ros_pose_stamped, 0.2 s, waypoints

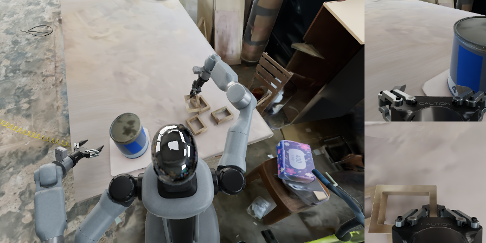R 640 -115 882, -7 42 -91, 99 10 -2, 15. L 301 440 951, 75 -33 -57, -40 -92 1, 101. Camera -190 -9 1937, 52 -3 -86, -7 -100 -1
right_pose: {position: {x: 0.6404, y: -0.1149, z: 0.8825}, orientation: {x: -0.655, y: -0.724, z: -0.136, w: 0.168}}
right_gripper: {position: 0.0151}
left_pose: {position: {x: 0.3012, y: 0.4401, z: 0.9514}, orientation: {x: 0.867, y: -0.181, z: 0.453, w: 0.099}}
left_gripper: {position: 0.1010}

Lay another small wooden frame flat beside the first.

right_pose: {position: {x: 0.6345, y: -0.0912, z: 0.8774}, orientation: {x: -0.613, y: -0.760, z: -0.126, w: 0.175}}
right_gripper: {position: 0.0000}
